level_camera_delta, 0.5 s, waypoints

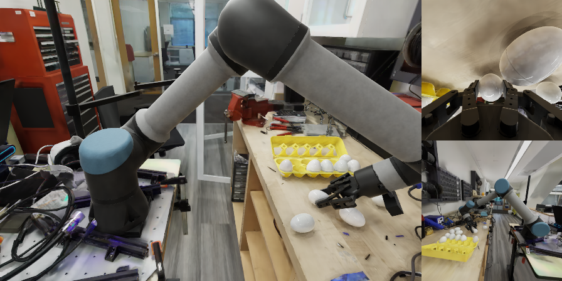R 336 428 505, -63 70 32, -46 0 -89, 42. Camera 455, 1 44 90, 100 -2 0

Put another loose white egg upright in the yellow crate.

R492424546485502472488
